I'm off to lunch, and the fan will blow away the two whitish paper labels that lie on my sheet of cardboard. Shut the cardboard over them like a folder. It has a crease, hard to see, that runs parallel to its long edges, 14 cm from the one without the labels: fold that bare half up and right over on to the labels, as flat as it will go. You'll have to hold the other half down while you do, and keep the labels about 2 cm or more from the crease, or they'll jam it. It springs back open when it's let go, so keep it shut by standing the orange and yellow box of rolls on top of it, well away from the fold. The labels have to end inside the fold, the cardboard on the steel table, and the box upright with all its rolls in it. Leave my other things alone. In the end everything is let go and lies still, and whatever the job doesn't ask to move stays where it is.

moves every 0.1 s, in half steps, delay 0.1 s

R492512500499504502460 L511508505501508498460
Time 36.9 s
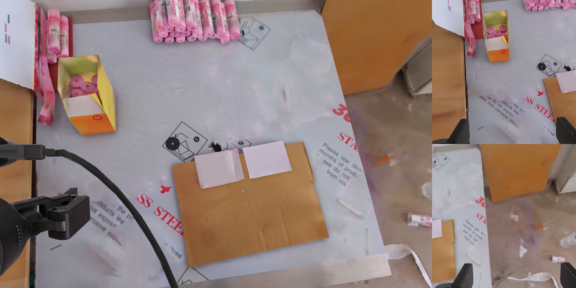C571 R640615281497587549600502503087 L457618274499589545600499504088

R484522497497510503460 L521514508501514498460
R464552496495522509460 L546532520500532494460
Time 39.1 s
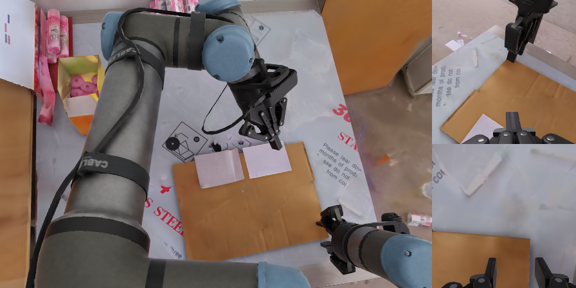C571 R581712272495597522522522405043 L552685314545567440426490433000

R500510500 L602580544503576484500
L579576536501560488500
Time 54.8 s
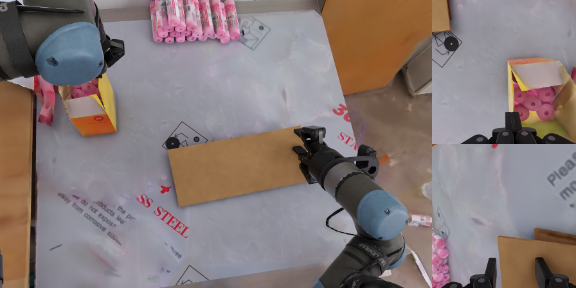C571 R569707328479570568510571430043 L457668343500600500401500487014

L500498500500500500518
L500512500500500500506
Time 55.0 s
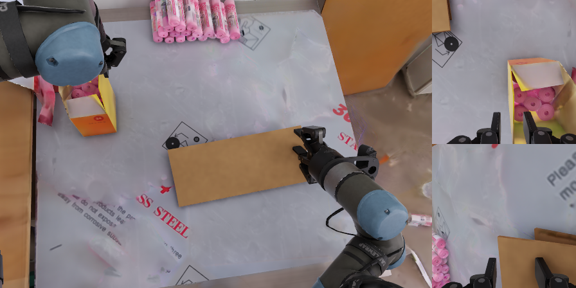C571 R569707328479570568510571430043 L457668343500600500401500487030

L500524500
L498548499500498500500
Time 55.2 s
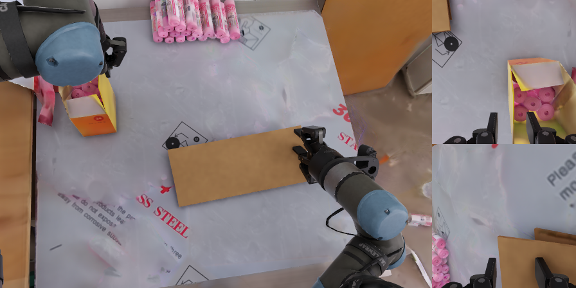C571 R569707328479570568510571430043 L457669343500600500401500487033

L498562499
L498560499
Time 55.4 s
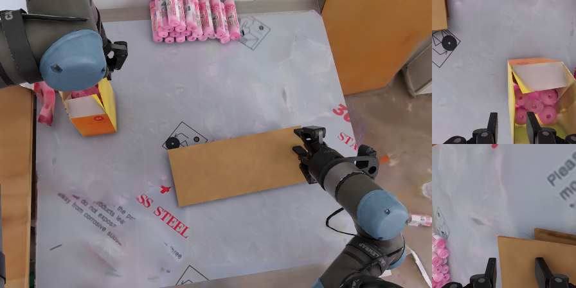C571 R569707328479570568510571430043 L457674343500600500401500487033

L498548499498498499500
L498528499498498499467
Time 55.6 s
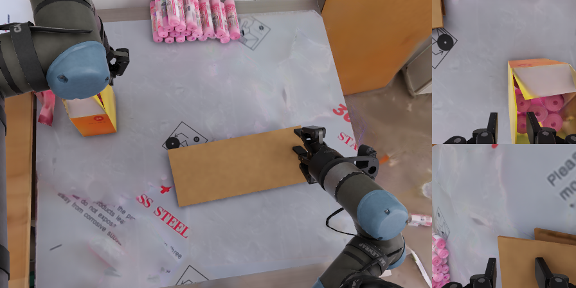C571 R569707328479570568510571430043 L457678343500600500401500486033

L498514499498498499467
L498504499500500500469
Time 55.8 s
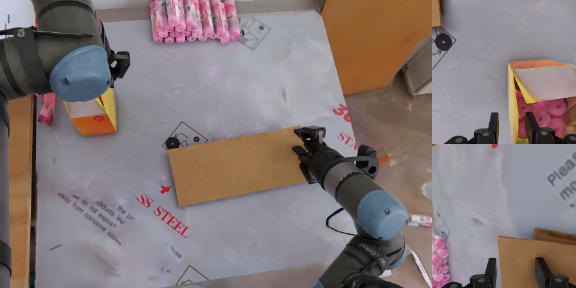C571 R569707328479570568510571430043 L457680343501600500401500486023

L498504499500500500485
L498504499
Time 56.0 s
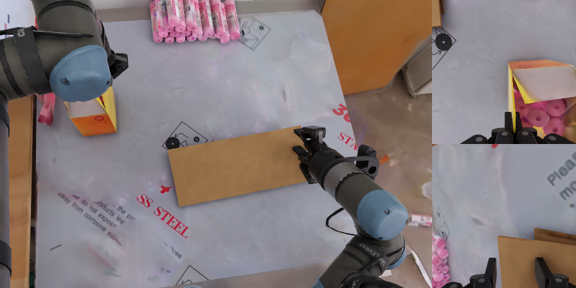C571 R569707328479570568510571430043 L457680343500600500401500486003

L498504499
L498504499
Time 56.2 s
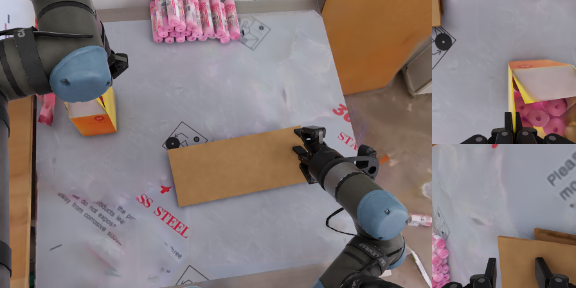C571 R569707328479570568510571430043 L457680343500600500401500486003

L498504499
L498504499
L498504499
L498504499
L498504499
L498504499
L498504499
L498492499
L498480499
L498460499
L498446501
